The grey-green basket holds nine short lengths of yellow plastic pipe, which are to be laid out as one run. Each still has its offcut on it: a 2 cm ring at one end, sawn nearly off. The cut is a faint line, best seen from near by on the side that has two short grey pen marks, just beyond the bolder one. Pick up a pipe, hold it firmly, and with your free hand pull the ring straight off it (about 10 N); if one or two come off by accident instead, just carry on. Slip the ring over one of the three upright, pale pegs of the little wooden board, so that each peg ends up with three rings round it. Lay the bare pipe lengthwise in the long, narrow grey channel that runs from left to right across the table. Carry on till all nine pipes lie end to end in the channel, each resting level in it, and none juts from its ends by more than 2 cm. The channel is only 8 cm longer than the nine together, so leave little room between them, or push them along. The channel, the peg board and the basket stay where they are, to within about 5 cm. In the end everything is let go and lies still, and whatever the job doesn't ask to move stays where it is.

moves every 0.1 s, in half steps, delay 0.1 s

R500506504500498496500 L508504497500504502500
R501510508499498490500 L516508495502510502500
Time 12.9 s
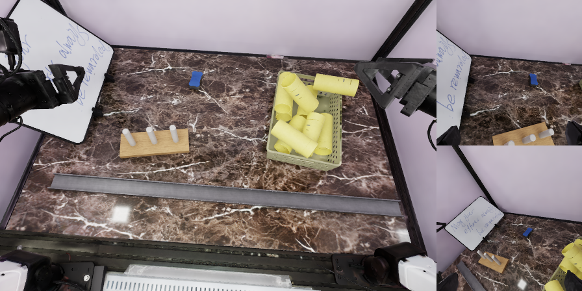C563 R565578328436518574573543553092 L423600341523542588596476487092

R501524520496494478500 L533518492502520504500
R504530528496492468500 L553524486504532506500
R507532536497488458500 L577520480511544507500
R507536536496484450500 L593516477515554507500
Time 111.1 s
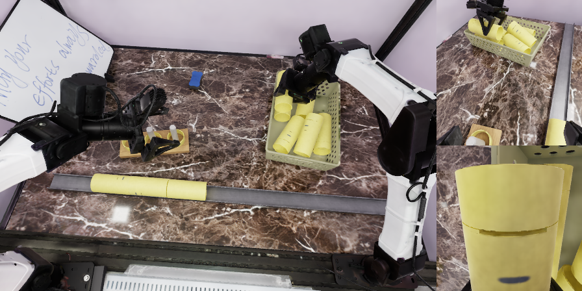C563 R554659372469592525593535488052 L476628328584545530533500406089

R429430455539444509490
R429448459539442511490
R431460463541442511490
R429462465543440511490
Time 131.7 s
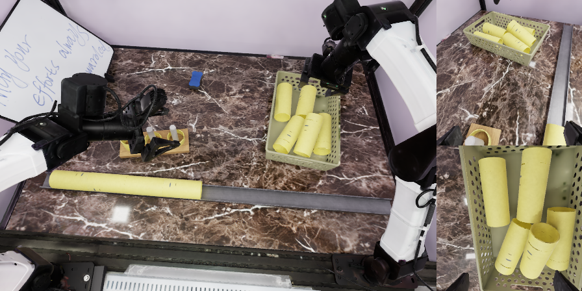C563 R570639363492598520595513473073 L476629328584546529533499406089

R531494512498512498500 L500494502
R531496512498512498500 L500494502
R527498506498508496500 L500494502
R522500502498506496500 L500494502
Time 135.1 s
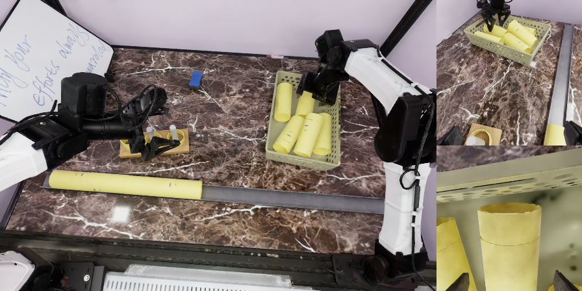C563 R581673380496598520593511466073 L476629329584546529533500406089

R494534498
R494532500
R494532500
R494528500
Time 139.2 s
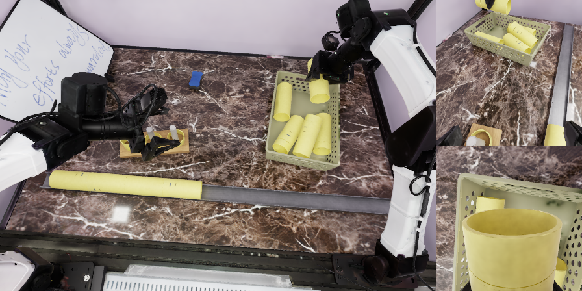C563 R577646377483595527598519498052 L476628329584546530533500406089

R419446464521458511490
R414446470527456512490
R430458477523464510490
R422462476525460512490
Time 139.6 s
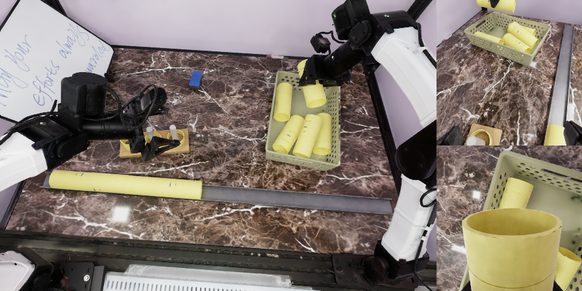C563 R567642369475593527596521517052 L476628329584546530533500406089

R414466476529458514490
R430476479525464512490
R418476474527460514490
R412472478531458516490
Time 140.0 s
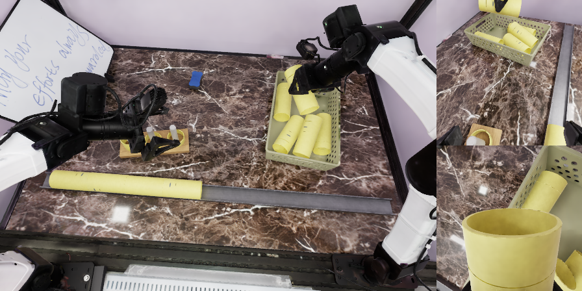C563 R559641364467590528591523534052 L476628329584546530533500406089

R427474483527464514490
R418472476527460516490
R412472474529458518490
R428476477525464514490
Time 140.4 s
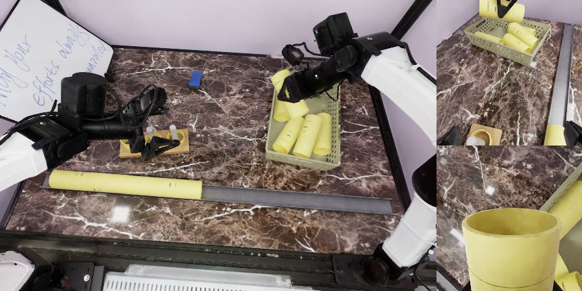C563 R550642360459587528583523550052 L476628329584546530533500406089

R418474472527460516490
R412472472529458518490
R428476475525464516490
R418474470527460516490
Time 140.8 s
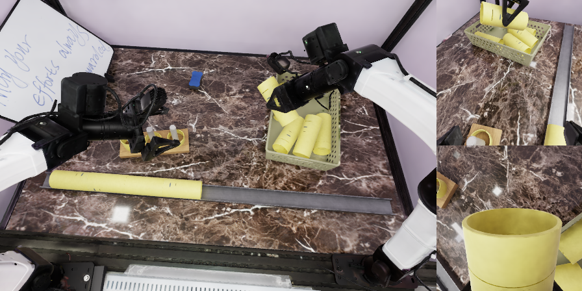C563 R540643354452584526573522565052 L476628329584546530533500406089

R411474468529456518490
R426476473525464516490
R419482466525460518490
R417488466527458518490
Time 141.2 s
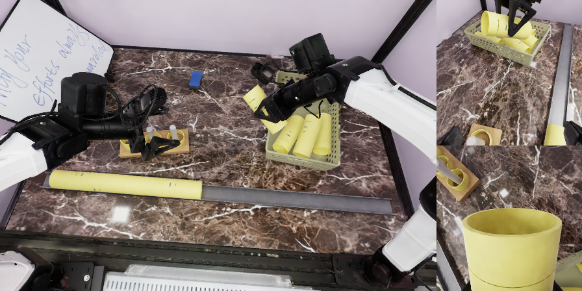C563 R532644349445580523560520577052 L476628329584546530533500406089

R428486471523464518490
R419492466525460518490 L504504504496502498500
R415498466526458520490 L511508507494504496500
R425502467523462518490 L513508509492506497500
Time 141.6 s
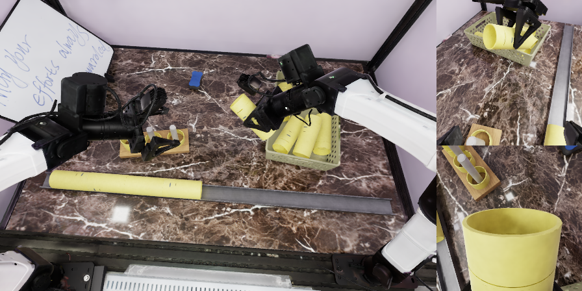C563 R523647344439577519546515587052 L476628329584545529533499405089

R419510464523460518490 L521520516486510495500
R419512466523462518490 L528524520479512493500
R421518468521462516490 L528528522477514492500
R428522469517464515490 L525530518475514492500
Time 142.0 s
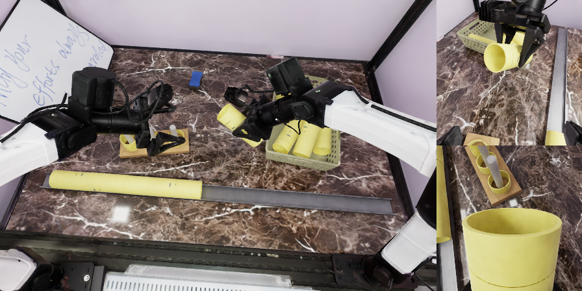C563 R514649339433572515531509595052 L481631332587545521527493404089

R436524475515470513490 L521526511475512492500
R446524478511474513490 L519518507477512492500
R454520479509478511490 L516516503479510493500
R457514481509480511490 L512516499481508493500
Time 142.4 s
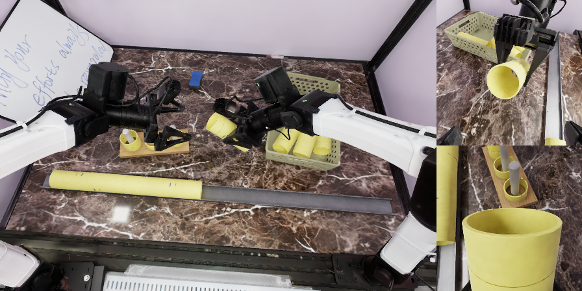C563 R509653336429570511520505598052 L484633335590543513521485403089

R463512483507482510490 L506516498484506497500
R465514483505484510490 L506518496484504497500
R465516483505484510490 L506516500484504497500
R464518481505484508490 L506518500484504497500
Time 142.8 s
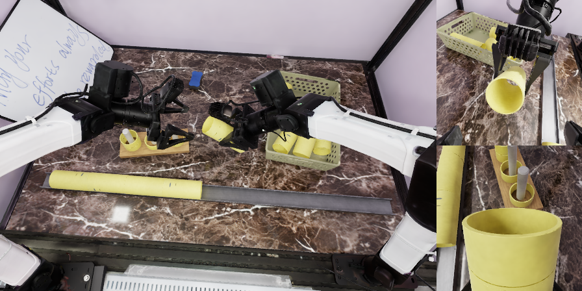C563 R506653335428569509515503599052 L486634335591541509518480404089

R466516480505484508490 L506518500484504497500
R469512482503486508490 L502516498486504499500
R475510486501488508490 L500510498490502499500
R477508488501490508490 L498508498492502501500
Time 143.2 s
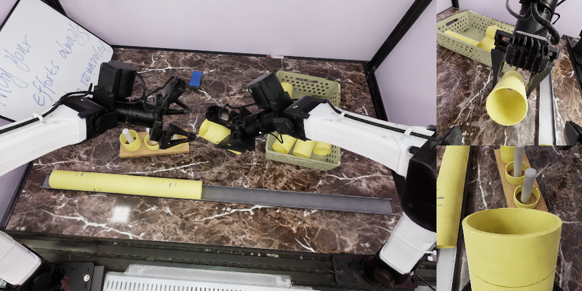C563 R505655334427568508512501599052 L487635335591540505516477404089

R479506489500492506490 L496510498492500501500
R479506489500492506490 L496510498492500501500
R481506489500494506490 L496512498492500503500
R487504491500496504490 L498512496492500503500
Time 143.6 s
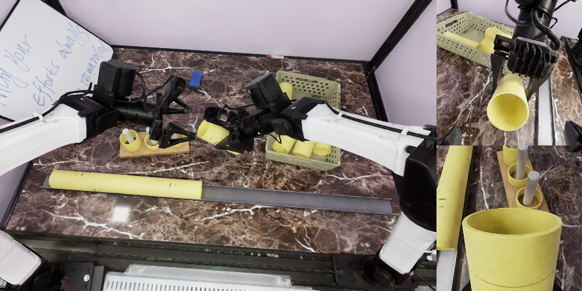C563 R503655334426567506510501600052 L487636335592540505516476404089

R494502496 L500510496494500502500
L500504498
hold
hold
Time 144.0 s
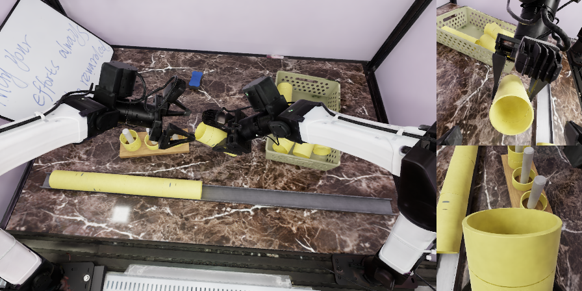C563 R502655333425566506508501600052 L486637335591541504516473405089

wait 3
L504502500
L508506499
L514514499
L520520501
